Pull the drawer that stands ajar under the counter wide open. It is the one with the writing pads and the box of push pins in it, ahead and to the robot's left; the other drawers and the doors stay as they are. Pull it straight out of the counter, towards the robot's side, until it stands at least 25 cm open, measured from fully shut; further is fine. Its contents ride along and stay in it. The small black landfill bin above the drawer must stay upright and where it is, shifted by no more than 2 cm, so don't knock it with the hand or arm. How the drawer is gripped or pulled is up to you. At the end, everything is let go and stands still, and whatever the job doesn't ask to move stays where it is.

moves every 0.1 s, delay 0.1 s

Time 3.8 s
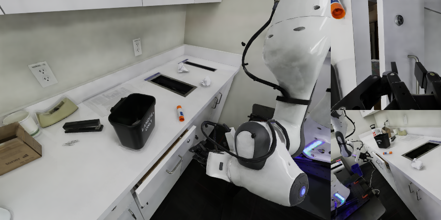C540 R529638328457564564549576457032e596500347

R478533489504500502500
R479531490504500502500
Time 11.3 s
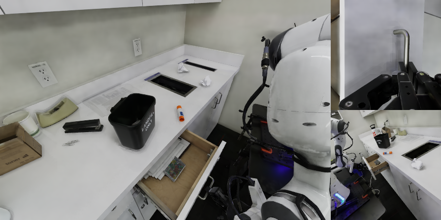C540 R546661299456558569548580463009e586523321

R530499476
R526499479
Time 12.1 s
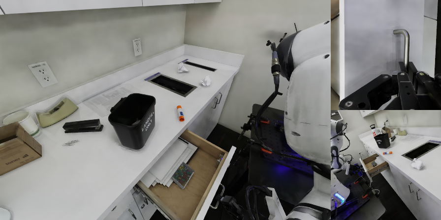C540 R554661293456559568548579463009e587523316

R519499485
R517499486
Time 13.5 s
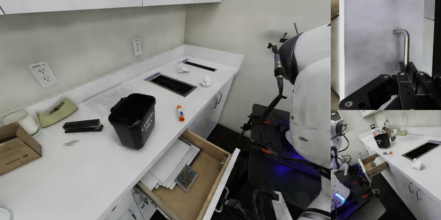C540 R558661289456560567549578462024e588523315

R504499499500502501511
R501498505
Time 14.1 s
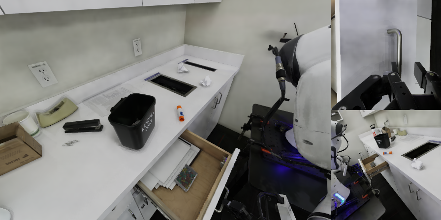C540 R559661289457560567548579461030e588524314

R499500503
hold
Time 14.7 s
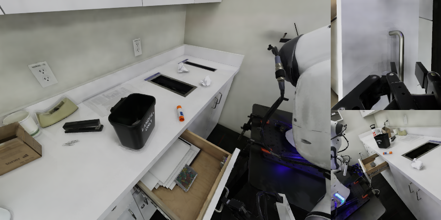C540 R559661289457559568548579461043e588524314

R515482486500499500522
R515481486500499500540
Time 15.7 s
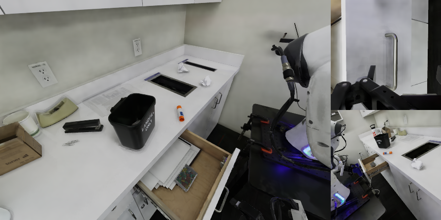C540 R564656285459560569548578461088e589521312

R501493500
R500496500
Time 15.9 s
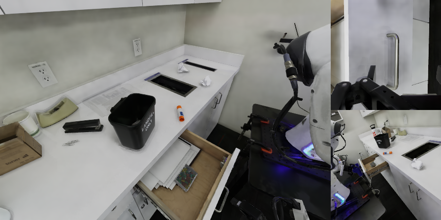C540 R565655285457559568548579462088e590520312

hold
hold
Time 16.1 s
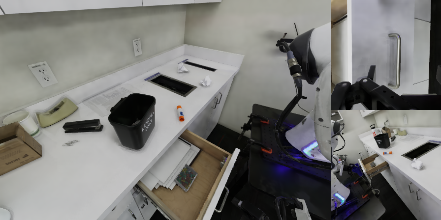C540 R565654284457559568548579462088e590519312

R499503501
R500503500
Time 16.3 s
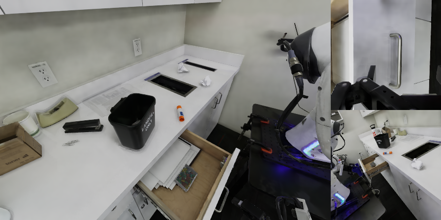C540 R564654285457559568547579462088e590519312

R500503499
R500503498
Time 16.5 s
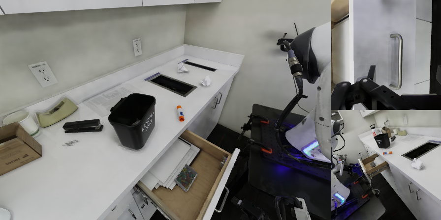C540 R564654285457559568547579462088e590519312

R500503498
R500503498
R500503498
R500503499
R500502499
R500502499
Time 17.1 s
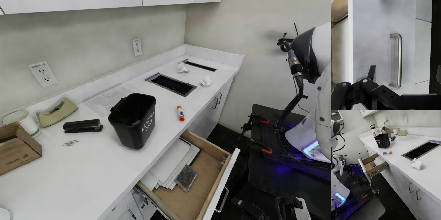C540 R565654285457559568548579462088e590519312

hold
hold
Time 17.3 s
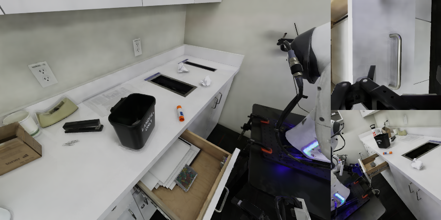C540 R565654285457559568548579462088e590519312

hold
hold
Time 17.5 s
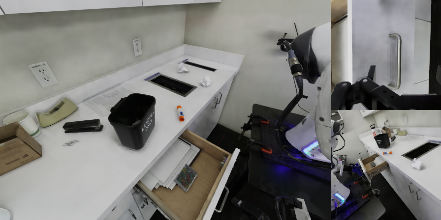C540 R565654285457559568548579462088e590519312

hold
hold
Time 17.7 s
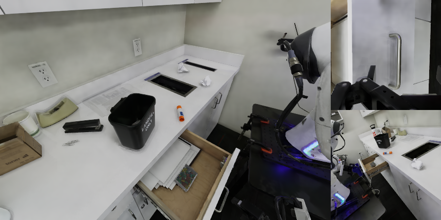C540 R564654285457559568548579462088e590519312

hold
hold
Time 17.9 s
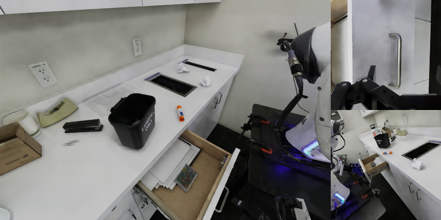C540 R564654285457559568548579462088e590519312

done
